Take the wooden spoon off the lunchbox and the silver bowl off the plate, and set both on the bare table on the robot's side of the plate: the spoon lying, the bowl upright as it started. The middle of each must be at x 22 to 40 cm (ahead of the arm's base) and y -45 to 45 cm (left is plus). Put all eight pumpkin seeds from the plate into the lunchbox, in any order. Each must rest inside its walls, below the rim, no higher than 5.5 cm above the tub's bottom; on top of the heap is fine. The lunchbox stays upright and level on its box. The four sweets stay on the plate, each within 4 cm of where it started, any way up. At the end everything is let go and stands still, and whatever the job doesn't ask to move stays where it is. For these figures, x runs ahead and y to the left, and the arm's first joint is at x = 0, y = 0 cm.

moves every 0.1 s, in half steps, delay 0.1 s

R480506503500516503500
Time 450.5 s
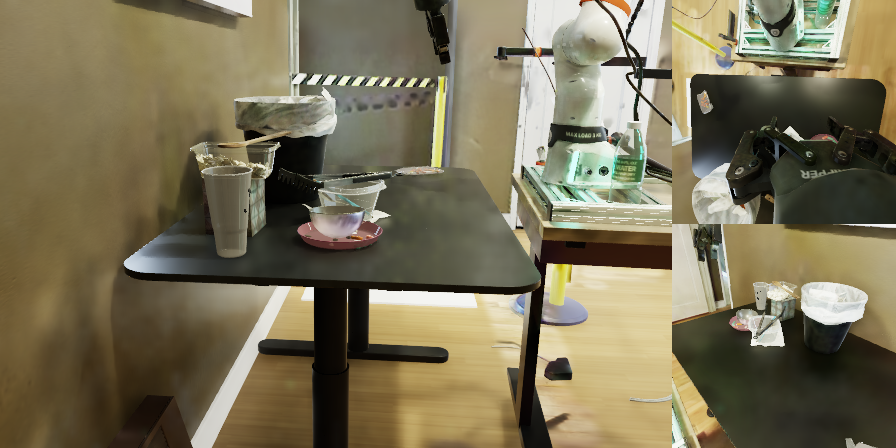C515 R561501599527594520497522402089e655407613

R461512505500532507500
R432520507500542510493
R412524507499546511493
R416524506498540507500
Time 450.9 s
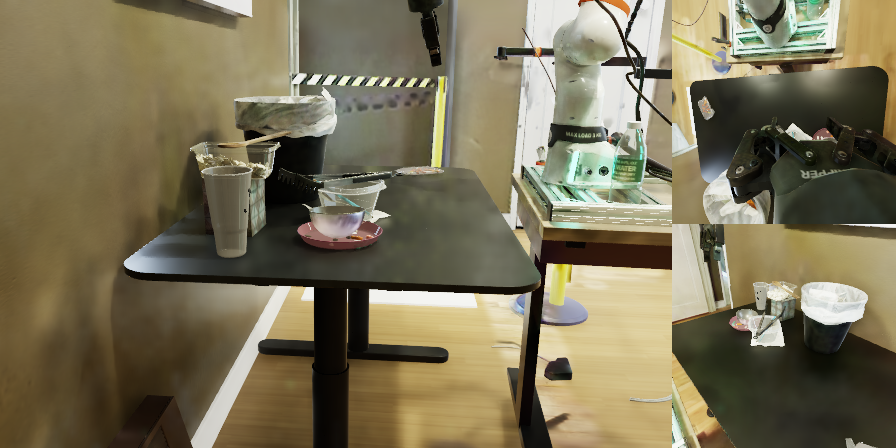C515 R557503601525595518484522404084e652407613

R412526504498540507500
R407526503498542507500
R414522503499538508500
R409522506499540508491
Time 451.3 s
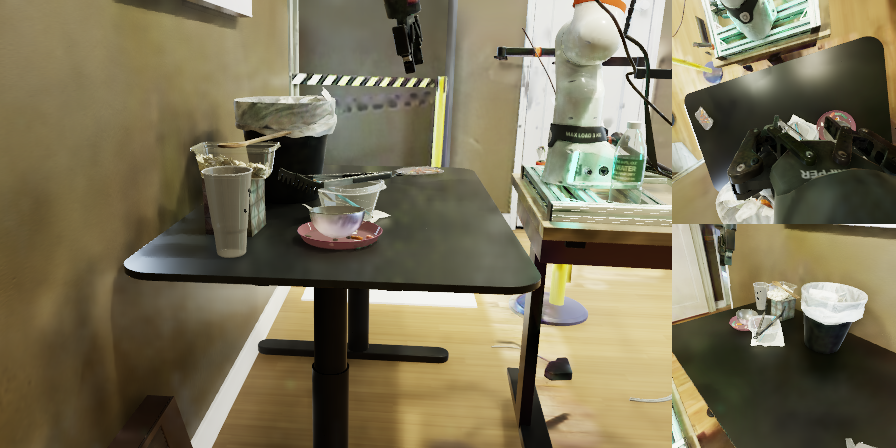C515 R545507602524596512465521409082e641407614

R406524509499542508491
R413520508499538508494
R410524511499538508500
R404524510499540508500
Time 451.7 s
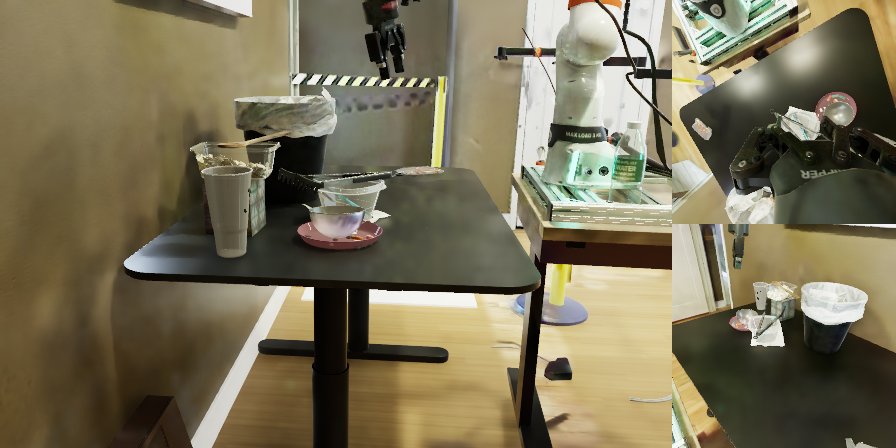C515 R533510603522597507447518417073e631408616

R413522508500536507500
R410524511500538507491
R404524513502540509491
R413522514503536508495
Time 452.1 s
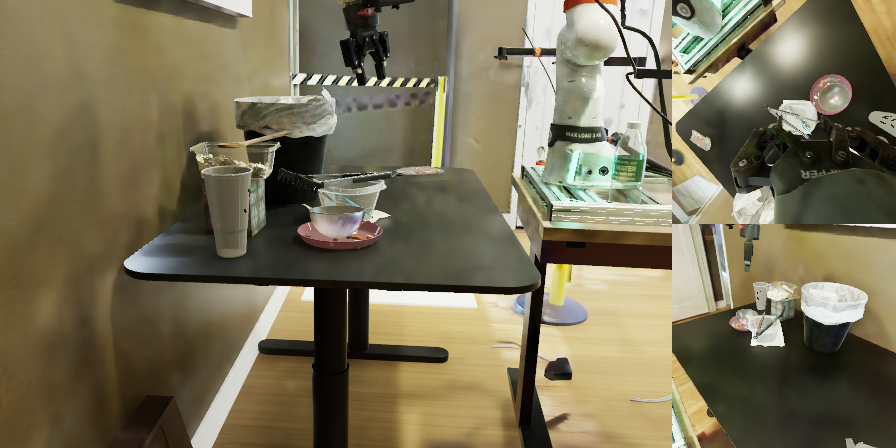C515 R521513604519598503432515428067e621411618

R408524515503538508500
R404526516502540509500
R411522512502536509500
R408524515502538509491
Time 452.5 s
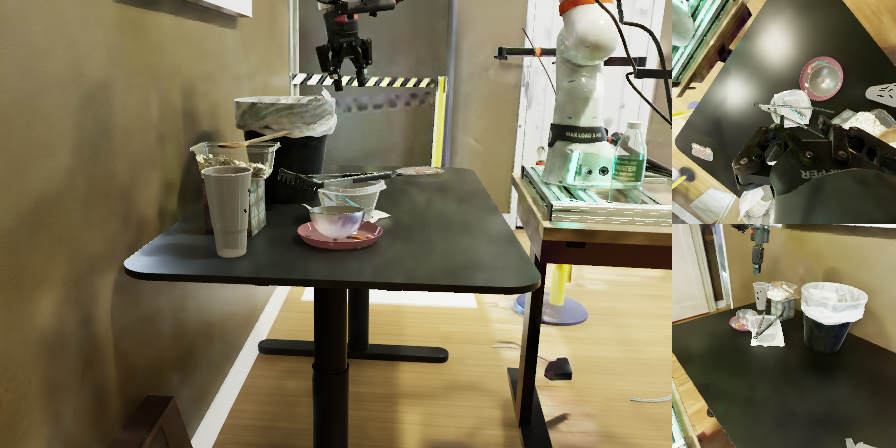C515 R509517605515599499420512442064e612415620

R405526514502540509491
R413522514503536508494
R409524512503538508500
R403526511504540509500
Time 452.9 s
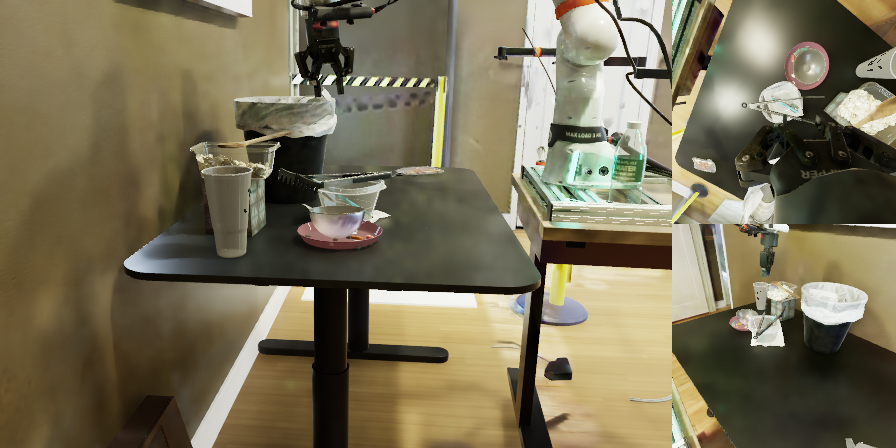C515 R497520607511599497410509457055e604419622

R410524511504536509500
R407524510504538509491
R404526513502540509491
R411522512502536509495
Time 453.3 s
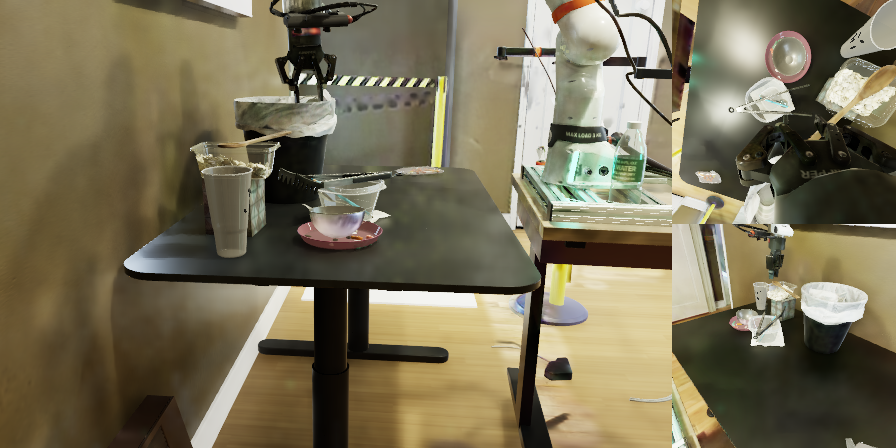C515 R485524608506600495403505475049e596425623

R409524512502538509500
R410524511503538508500
R416522509503536508500
R425518507502536509493
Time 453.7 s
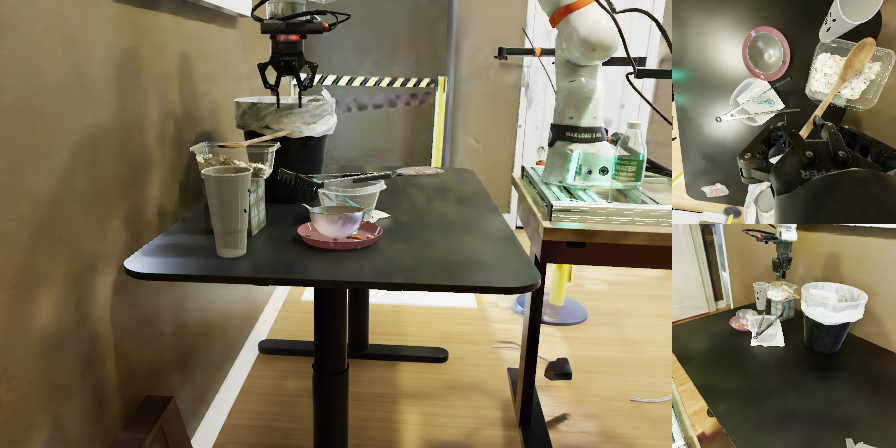C515 R473527610502600495400501493047e589431623

R435516507503534510493
R445512507503532508500
R456508506503528508500
R462504504503528508500
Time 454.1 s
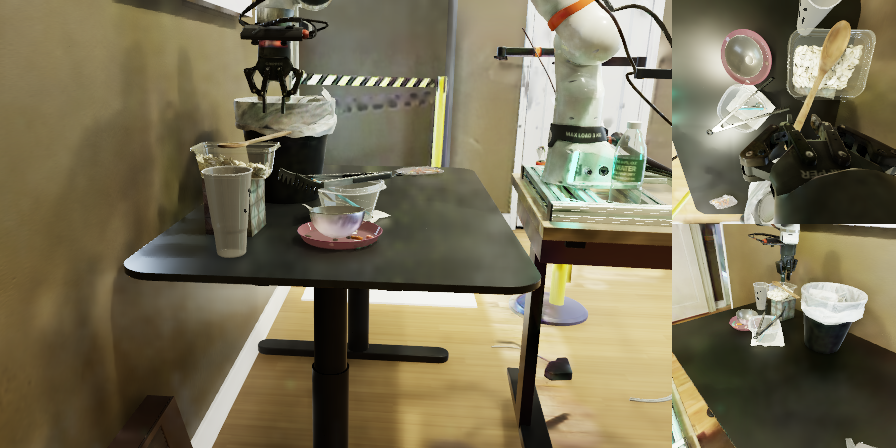C515 R465530611497600495400498508040e584437622

R468504504503530508500
R471504505502530509500
R474504505500528507500
R478504504502536509500
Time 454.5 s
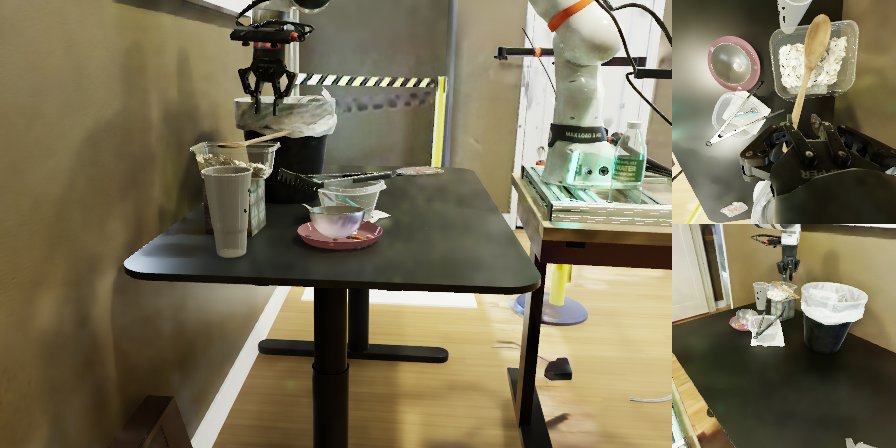C515 R461531611494600496402495521040e582439621

R479504506500544510500
R486502501502536509500
R494502499501522504500
R501502502500512503500
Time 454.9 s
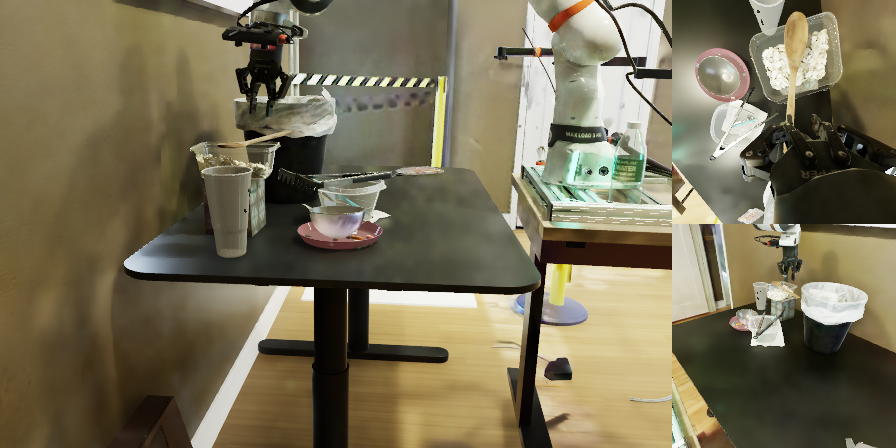C515 R457531611489599498408491537040e582439620

R502502503500508503500
R504502505500506503500
R504502502
R507502500
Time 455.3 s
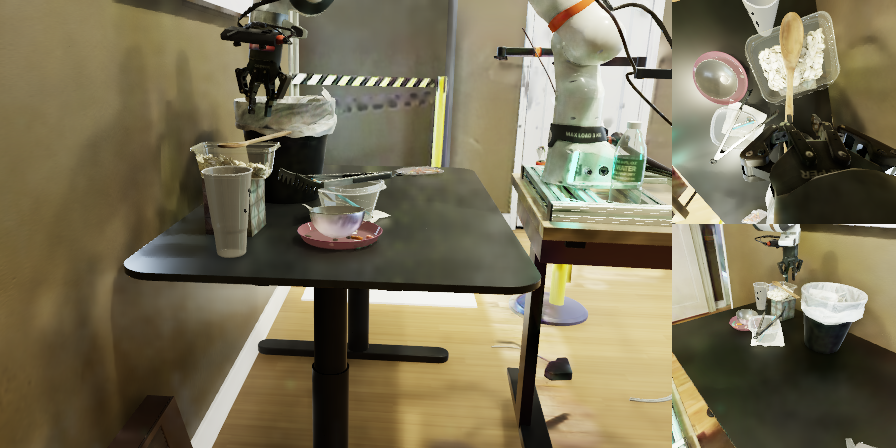C515 R457531612488599499409490540040e582439620

R508500497
R508496497
R507494500
R507492500
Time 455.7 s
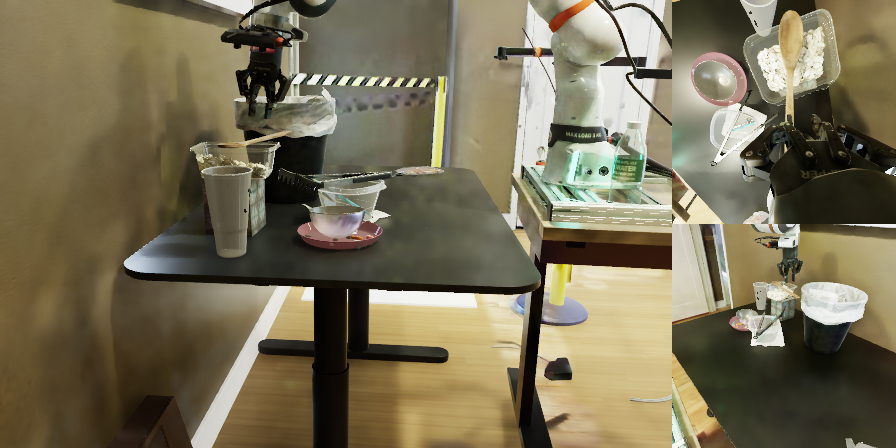C515 R457532612488599499410489541040e582439619

R506492501
R503496500
hold
hold
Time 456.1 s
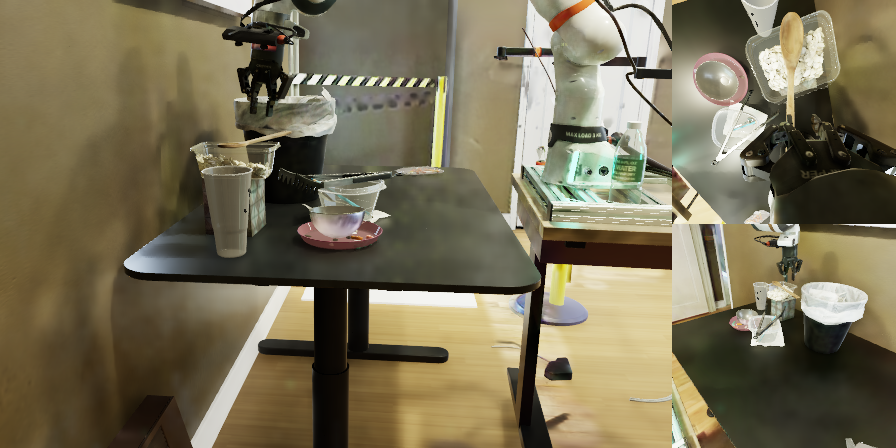C515 R458531612488599499410489541040e583438619

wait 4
R504524499502498496500
R509544498501498492500
R509544498502498493500
R507550500501498494500
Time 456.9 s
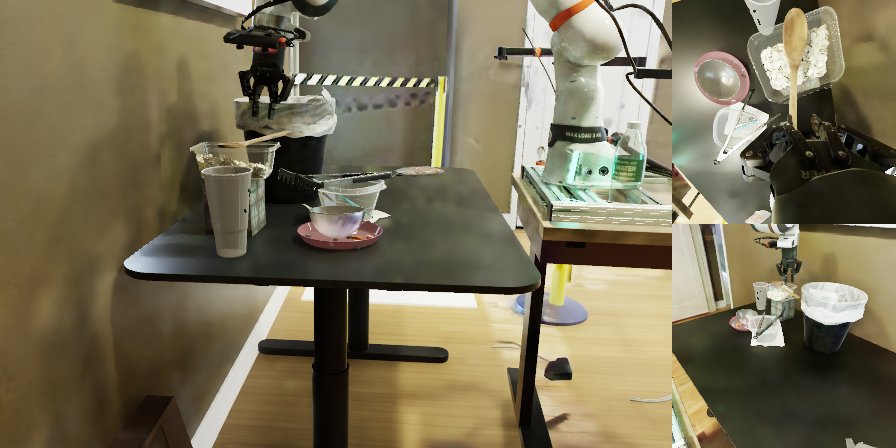C515 R459534611489599499409491541040e583438619

R503548500
R500546500502498496500
R497540500
R494536499502498499494
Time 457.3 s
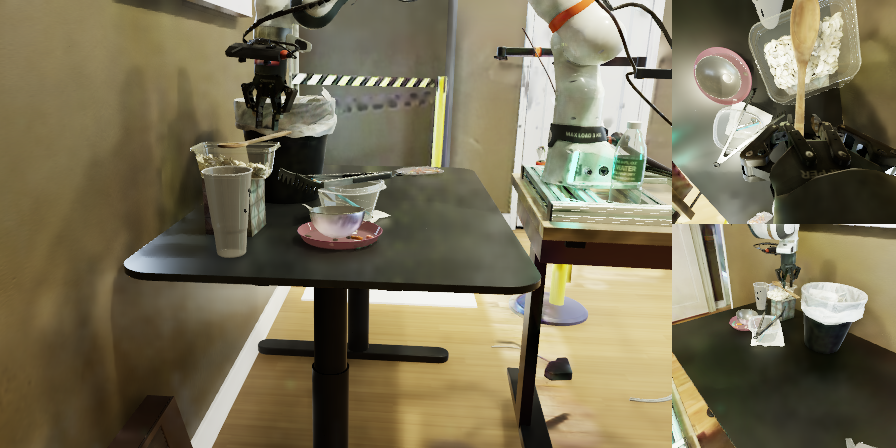C515 R461540611492600499409494541040e581440619

R493530500502498499494
R491528502
R491524502
R490522500
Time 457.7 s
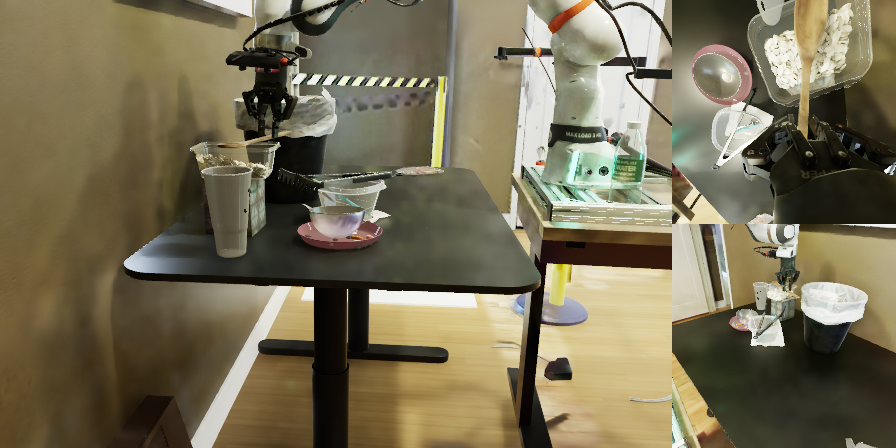C515 R461544611494600499409495541034e580441619

R490520500
R490516500
R490514500
R490510500
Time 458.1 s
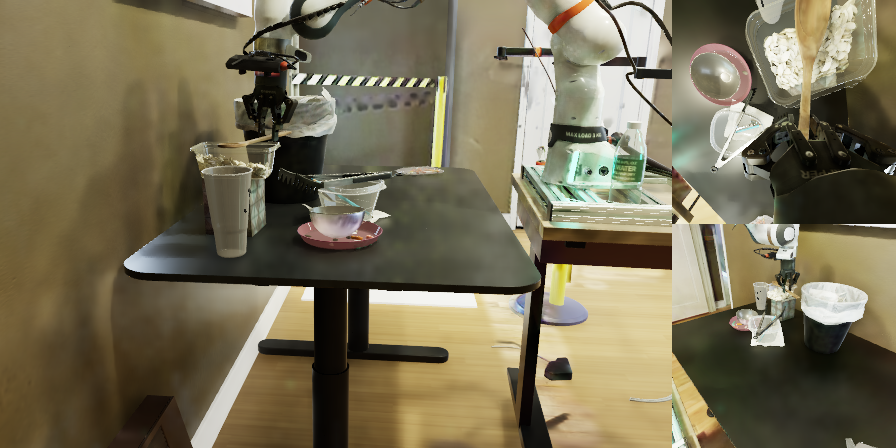C515 R461545611494600499409495541034e580442619

R490508500
R490508500501498502495
R490508500501498502495
R491508502501498502493
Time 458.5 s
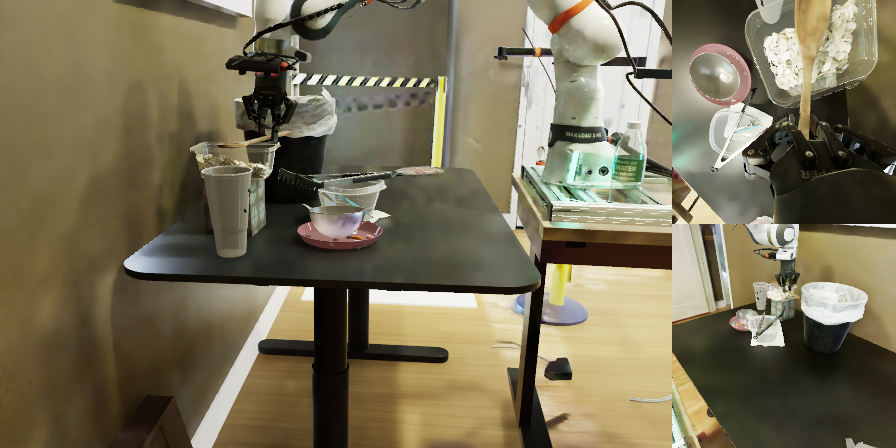C515 R461546611493600499409494541030e580442619

R493504500
R494502502501498502495
R494500502
R494498502501498502476
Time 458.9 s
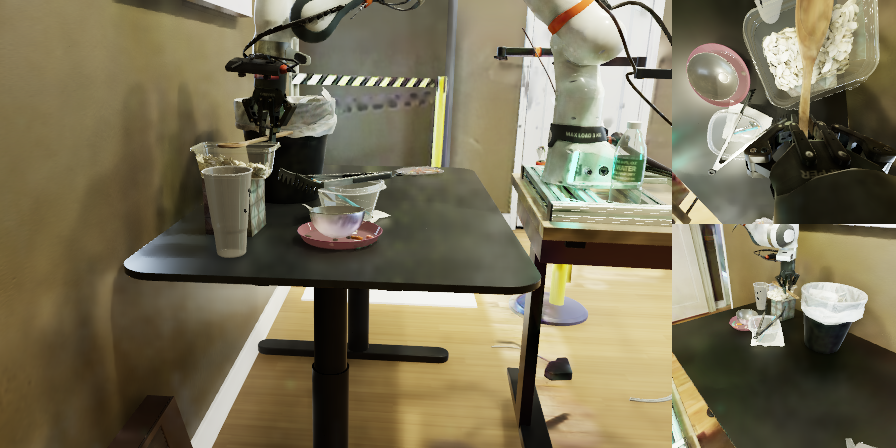C515 R461547611493600499409494541023e579443619

R497498502500498500478
R497498502502498499482
R498500501502500499482
R500500500502500499482
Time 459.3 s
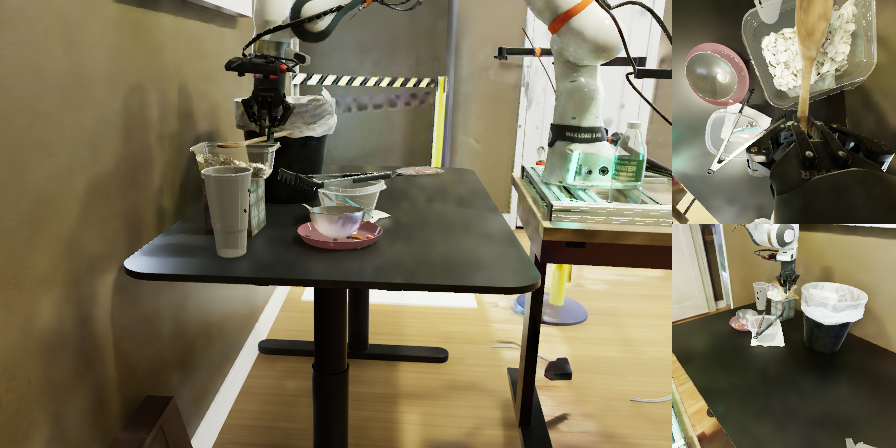C515 R460547611492600499409493540019e579443619

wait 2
R504500499
R506500501
R506500501
R506500501
hold
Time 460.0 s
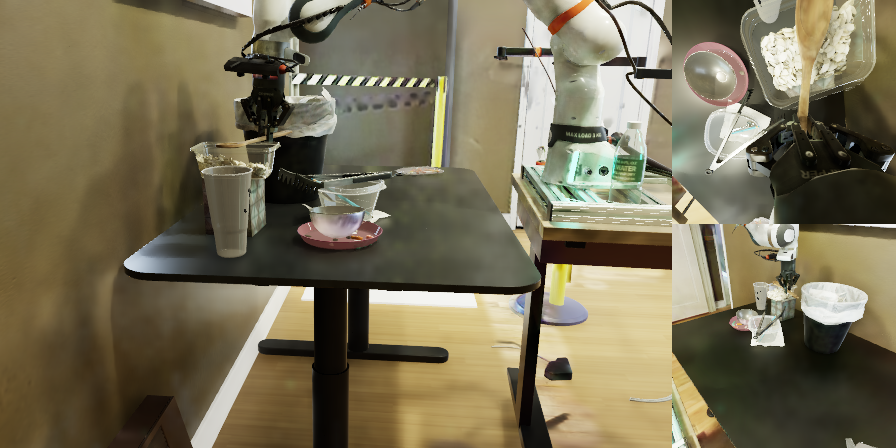C515 R460547611492600499409493540019e579443619

hold
R506472498
R508442497
R532438483500500500490
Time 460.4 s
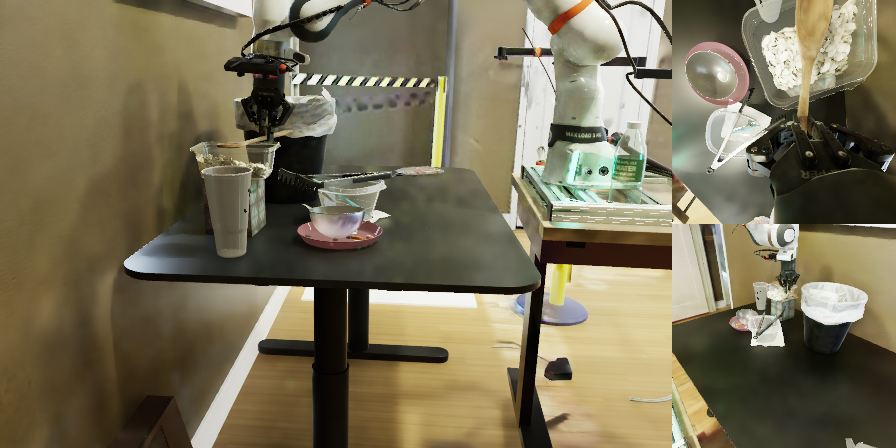C515 R460546611493600500408494540019e579443619

R558440471500498500490
R585454460
R606472454499496498490
R613484454
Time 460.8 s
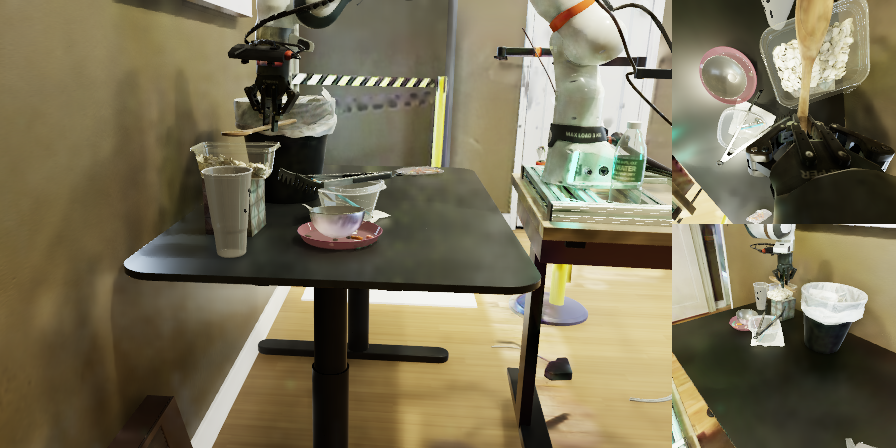C515 R465539607494600500408495538019e583438617

R613492454498496501490
R592494465
R590496464500498503490
R592498462499498506490
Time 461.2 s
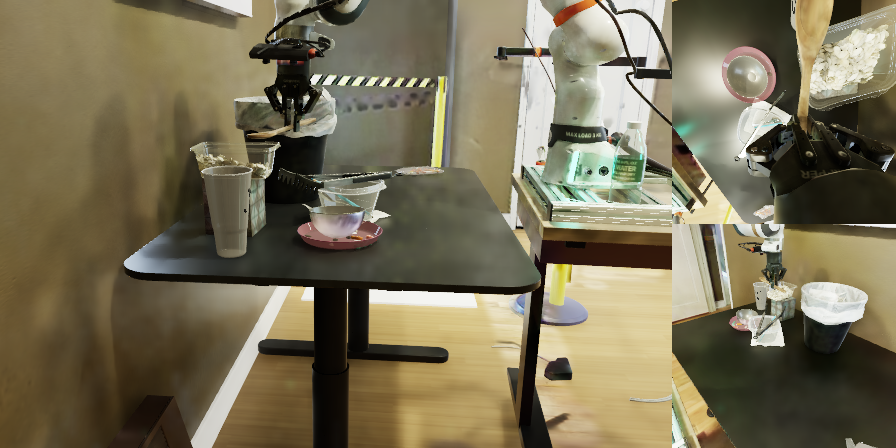C515 R478539601497600500407497535019e591429615

R598500458499496506490
R582498465499498506490
R583500467499498506490
R584504466499498506490
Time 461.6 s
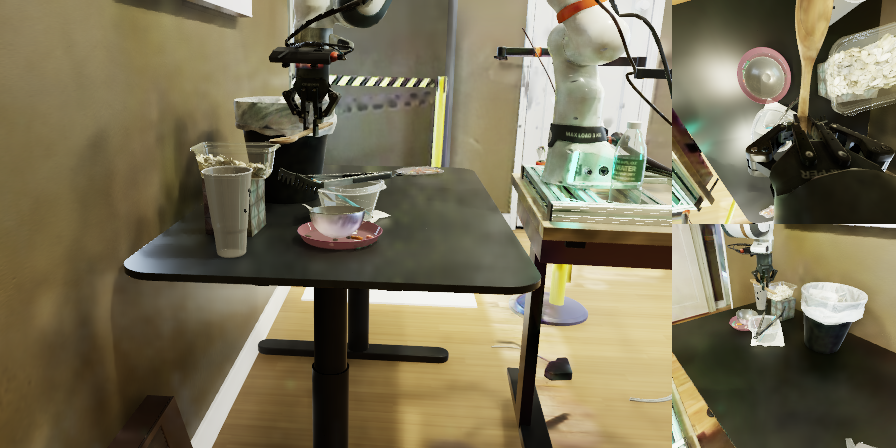C515 R489541595498600501406498533019e597424614

R591510461499496506490
R576506467499498506490
R577510466500498507490
R579512465500498507490
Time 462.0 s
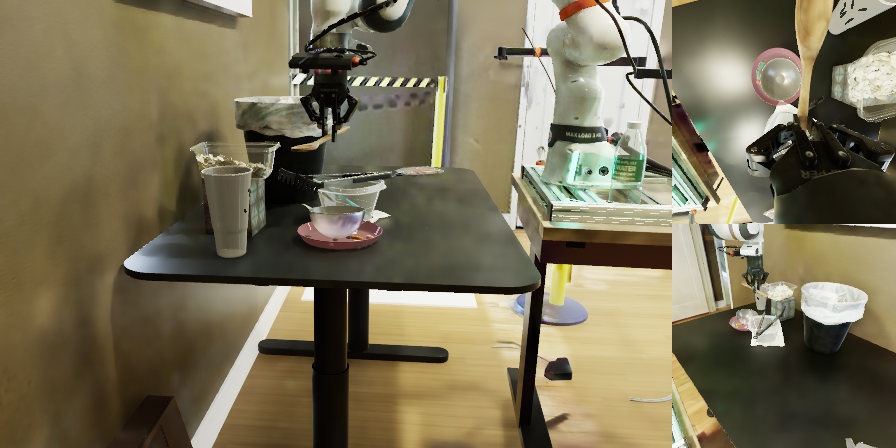C515 R499543589499600501405499531019e602421613

R588518460499496506490
R571512468498496507490
R573514470498496507490
R574518469499498508490
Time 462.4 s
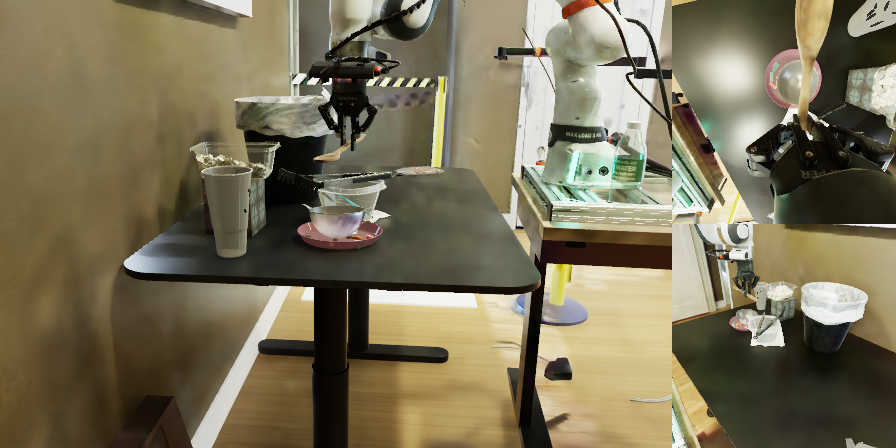C515 R509548584500600501404500528019e606418612

R583522464499498506490
R570516469499498506490
R569518468498498507490
R569520468499496508490
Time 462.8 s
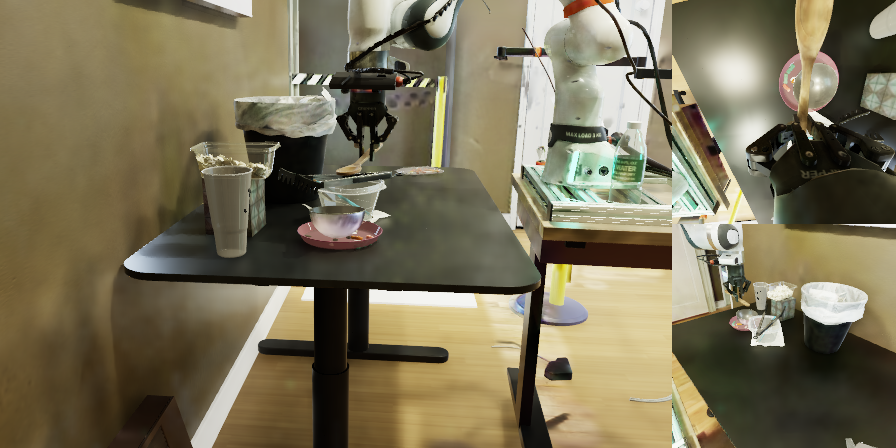C515 R519552579501600502404500527019e609417610

R576526465499496508490
R564518471498498507490
R567520469498498507490
R567522469498498507490
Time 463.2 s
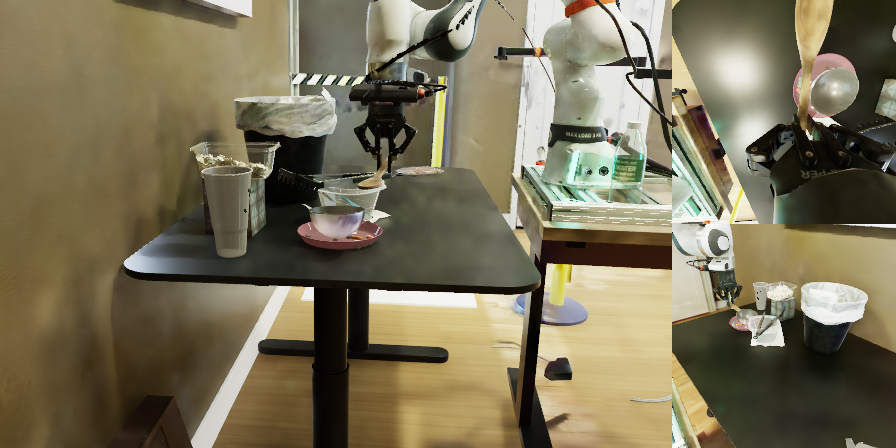C515 R529558574501600503403500524019e610416609

R573528464499496506490
R561520471498498507490
R561524468498496507490
R563528467498496507490
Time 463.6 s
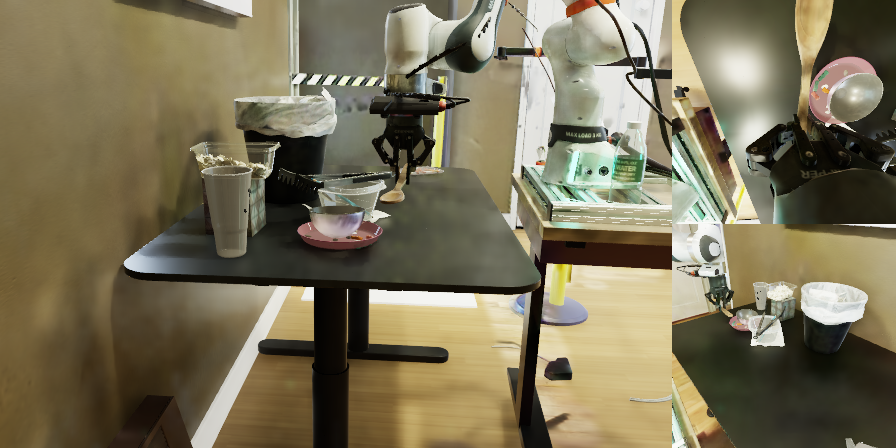C515 R538563569502600504402501522019e611416607

R572534463496496505490
R559528468496498505490
R559532465496498505490
R560536464496498505490
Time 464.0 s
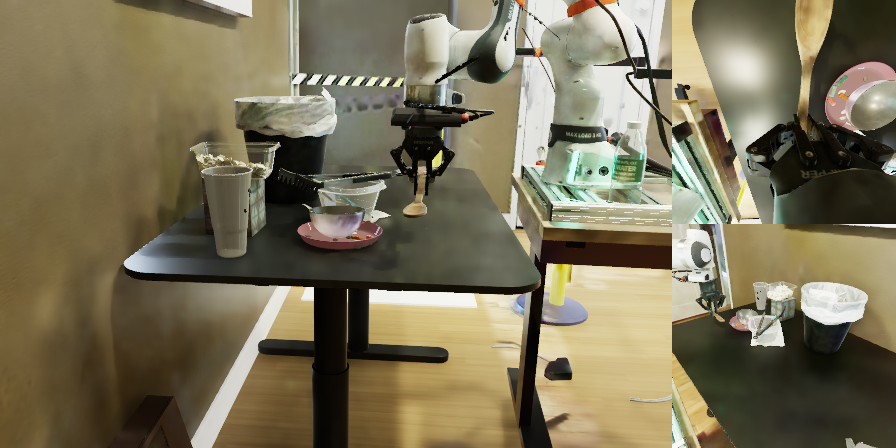C515 R547568565502600504402501519019e611416604

R568542458495496504490
R556534465495498504490
R556536465495498504490
R558540463495498504490
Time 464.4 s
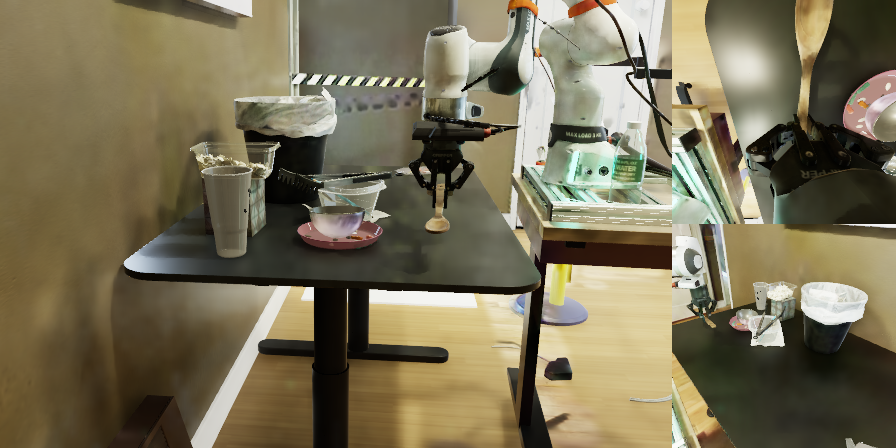C515 R557574560502600505401501517019e610418601

R565546460495496504490
R553538467495498504490
R542542473495500504490
R528544481495500504490
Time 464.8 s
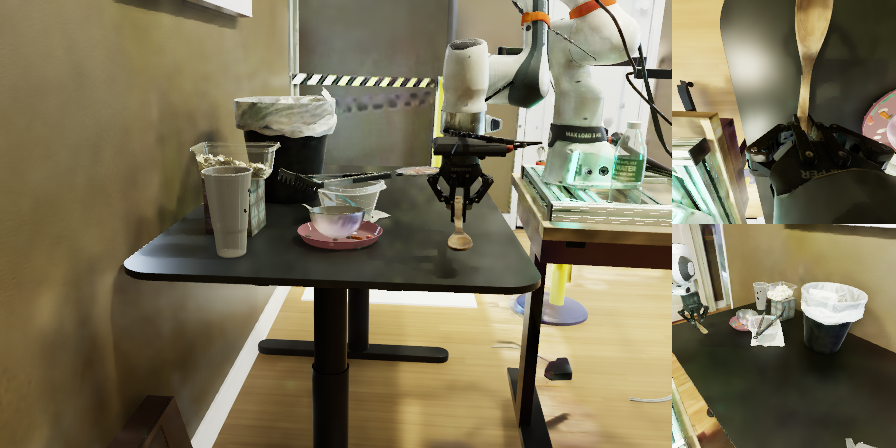C515 R566581555502600506401501515019e609420596

R521546484495500504490e489526453
R518544484492500503490e494526452
R513532485492502503490
R507526487492500503490
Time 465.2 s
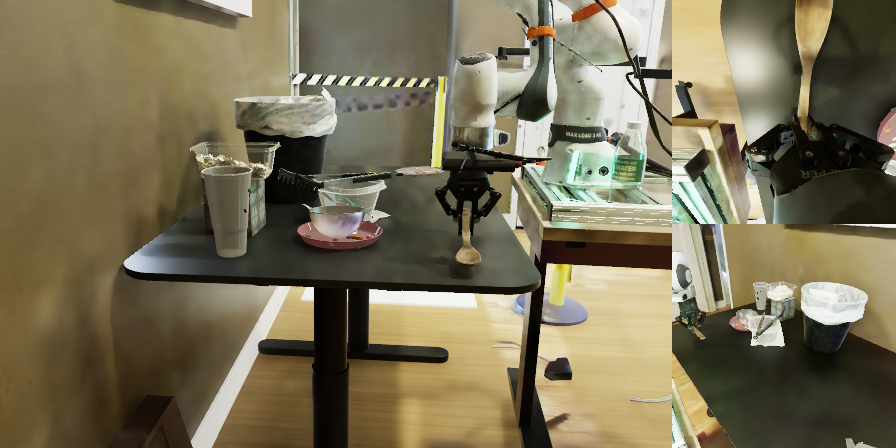C515 R569587554502600506401501515019e607424591

R500520490494500502490
R494518492494500502490
R493518490492498503490
R493518490494498505490e496516475
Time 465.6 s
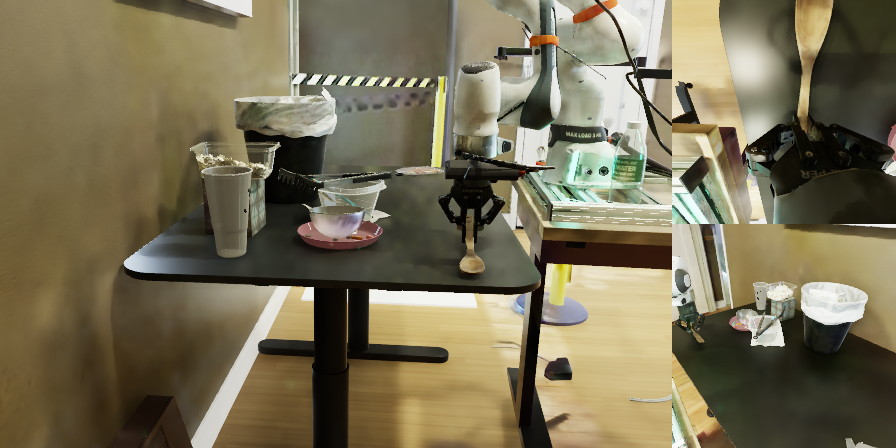C515 R571591554503600506401502515019e606426587

R494518489494498505490e498516474
R496518488495498504490
R496514488494498502490
R496510491494498502490
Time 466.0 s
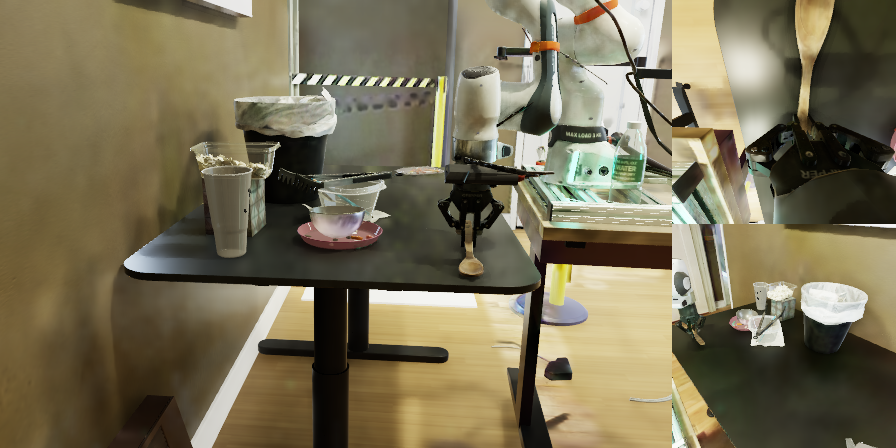C515 R570593554502600506401501515019e606427585

R496506491494498502516
R497504492494500502516
R497504492494500502516
R497502492494500502507
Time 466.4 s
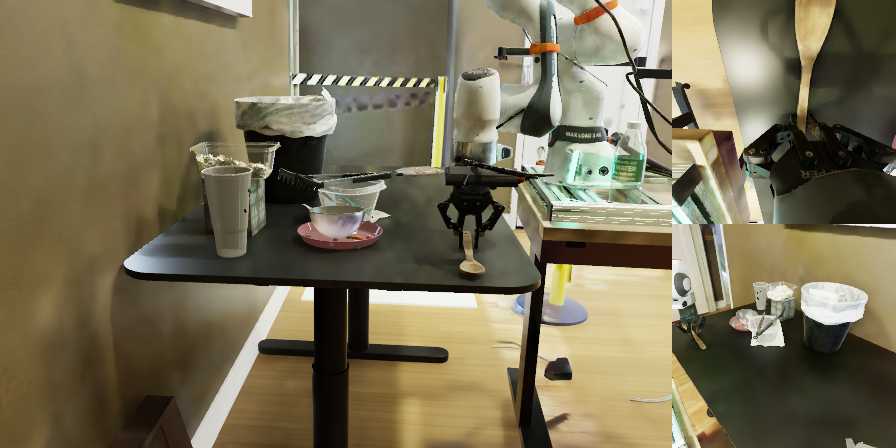C515 R570594553502600506401501515031e605428584

R497502492
R499500496
R502498496
R503498498
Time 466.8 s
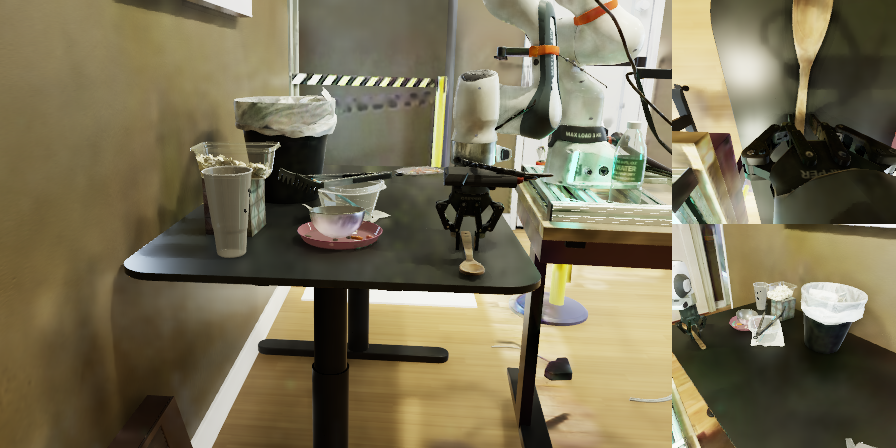C515 R569594553501600504401500515035e605429583

R503498498
hold
hold
hold
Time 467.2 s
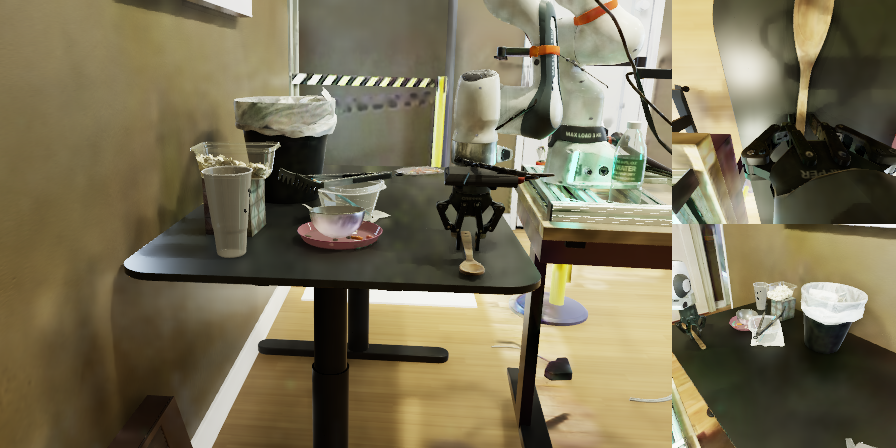C515 R570594552501600503401500515035e605429583

hold
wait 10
R498468501
R497438502
R465408507502492499500
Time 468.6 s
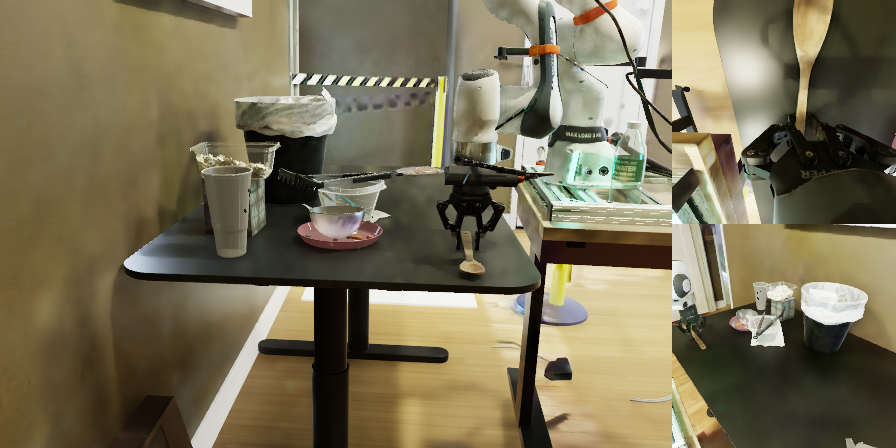C515 R570593552501600503401500515035e605428585

R438386515502484496500
R416394519502480496500
R409410519501478494500
R411432515502478493500
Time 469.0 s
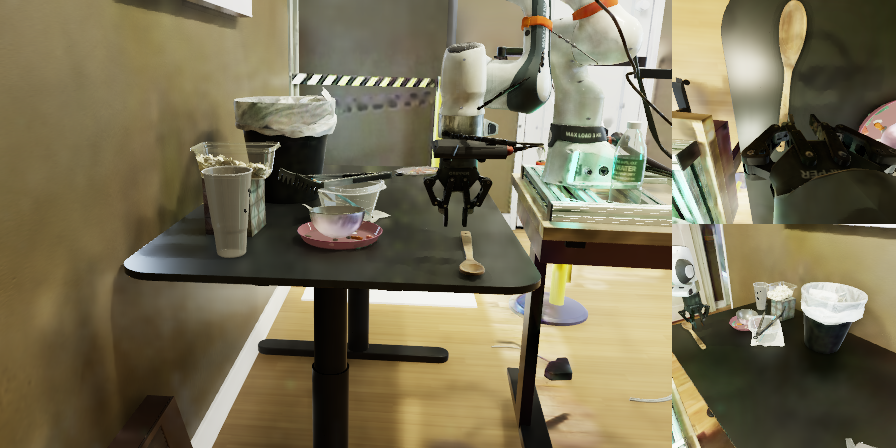C515 R561580554501600503400501507035e609421593

R436460506502482493500
R436472501502482493500
R430478501504482492500
R417478500504480492500
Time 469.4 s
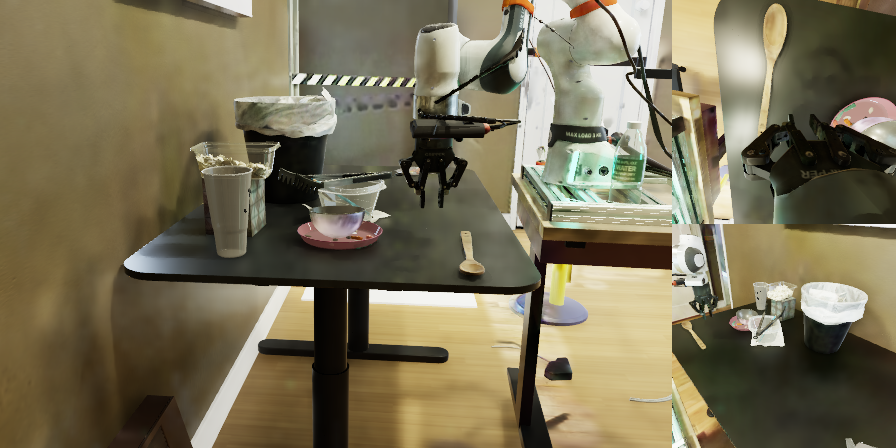C515 R550572556502600503400502496035e610419599

R429484499502484493500
R423494498501484492500
R419502499503482490500
R407504500503480490500
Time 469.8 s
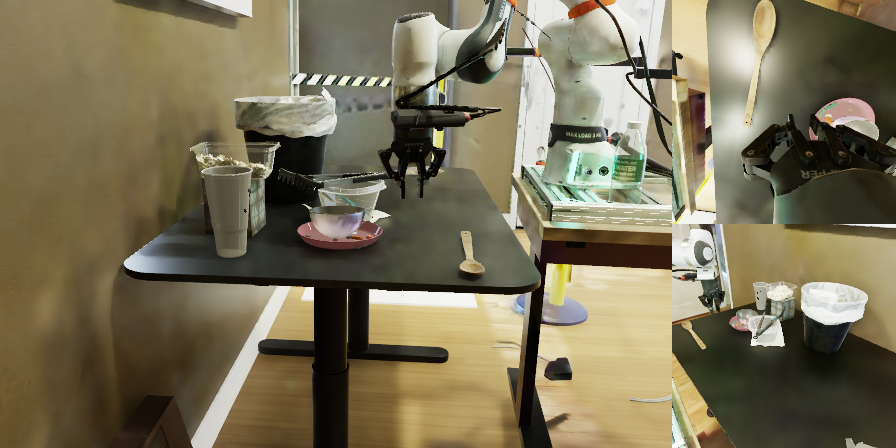C515 R539568558502600504401503487035e607420600

R422508500503486490500
R419512499503484490500
R413514498503482490500
R403516498503480490500
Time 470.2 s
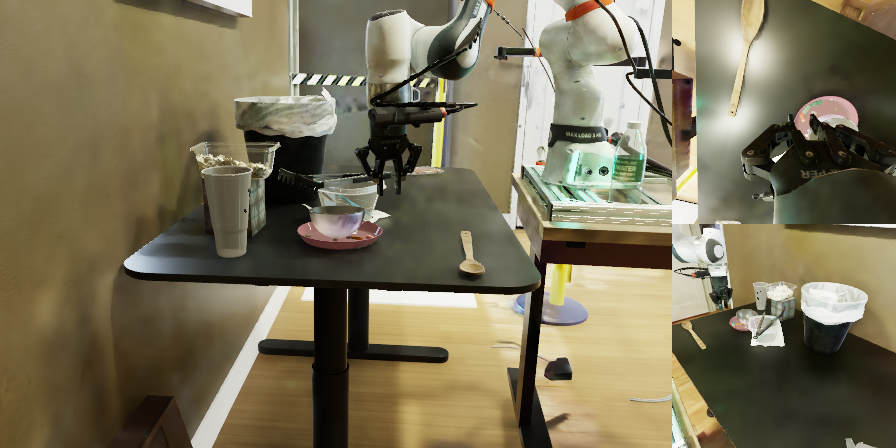C515 R528567559504600504403505478035e602423601

R419516499501484492500
R416520502501484492500
R412522504503482490500
R402524504504480492500
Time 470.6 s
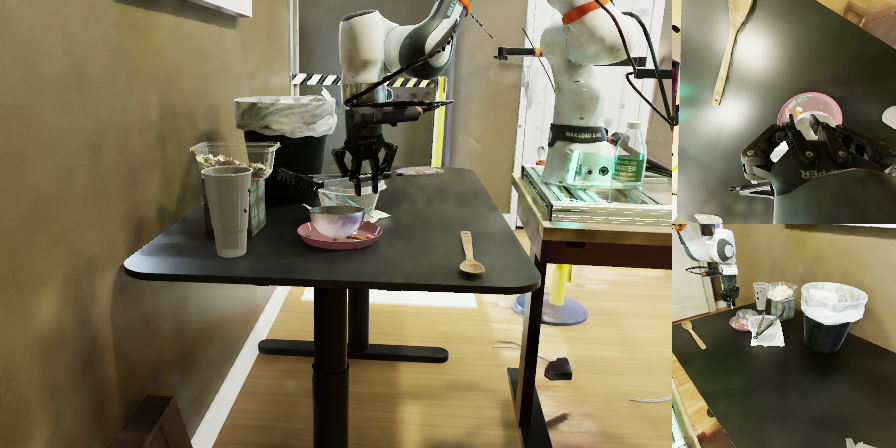C515 R516567561506600504405507469035e595428601

R418522502504484492500
R421524502504482492500
R427524503505482494500
R430522503505482494500
